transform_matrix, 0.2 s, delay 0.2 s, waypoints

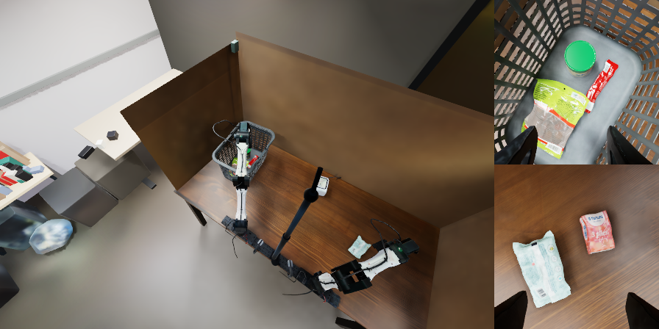R 306 -457 193, 34 -23 -91, -56 -83 0, 75. L 416 520 302, 43 28 -86, 54 -84 -1, 49. Camera -250 27 1274, 46 33 -82, 58 -82 0
right matrix: 0.753 -0.561 0.344 0.306 -0.511 -0.828 -0.232 -0.457 0.415 -0.001 -0.910 0.193; gripper: 0.075
left matrix: 0.727 0.537 0.428 0.416 0.456 -0.844 0.284 0.520 0.514 -0.011 -0.858 0.302; gripper: 0.049

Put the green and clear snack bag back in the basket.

right matrix: 0.756 -0.556 0.346 0.305 -0.507 -0.831 -0.228 -0.457 0.414 -0.003 -0.910 0.193
left matrix: 0.714 0.541 0.444 0.412 0.455 -0.841 0.294 0.519 0.532 -0.008 -0.846 0.312; gripper: 0.050
